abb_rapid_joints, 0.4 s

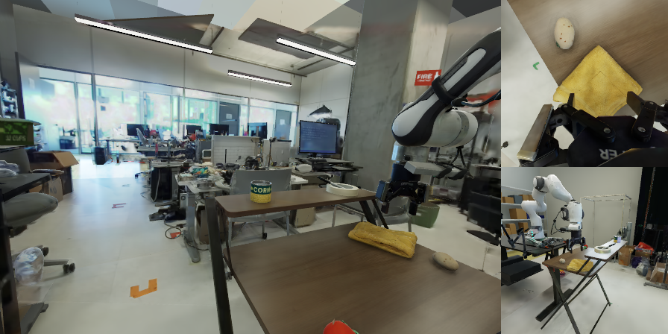R joints -12 46 -3 -94 4 141 4, 662 -178 106, 1 1 -100, 37 93 1, 89. Camera 292 517 329, 90 -40 -16, -40 -91 6
MoveAbsJ [-12.5,46.0,-3.2,-93.7,3.7,140.5,4.3], vmax, fine, tool0;
g_MoveTo 88.7;

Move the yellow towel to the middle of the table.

MoveAbsJ [-12.0,50.9,-3.5,-85.4,3.5,136.8,5.1], vmax, fine, tool0;
g_MoveTo 88.8;
